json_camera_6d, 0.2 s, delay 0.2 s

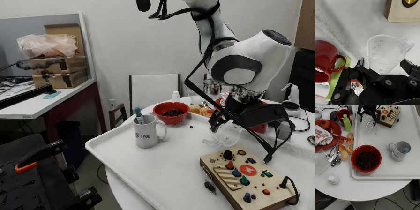R 235 84 648, -9 70 71, -94 17 -29, 83. Camera 396, -7 -92 -39
{"arm": {"position": [0.235, 0.084, 0.648], "rotation": [0.326, 0.691, -0.646, -0.941, 0.174, -0.289], "gripper": 0.083}}

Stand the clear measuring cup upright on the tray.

{"arm": {"position": [0.236, 0.093, 0.652], "rotation": [0.329, 0.685, -0.650, -0.941, 0.181, -0.285], "gripper": 0.043}}
